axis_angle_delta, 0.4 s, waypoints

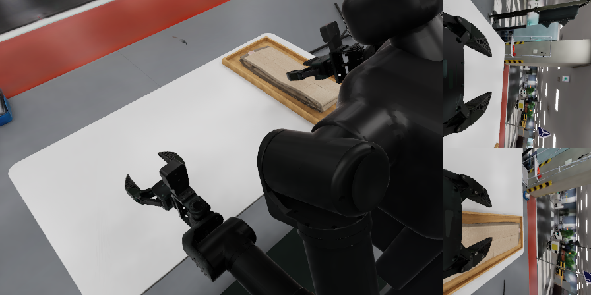R 467 -357 128, 84 -1 -54, -2 -100 0, 85. L 464 264 136, 99 2 -12, 3 -100 6, 95. Camera -110 484 853, 49 -44 -75, -66 -75 0

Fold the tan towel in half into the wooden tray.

done
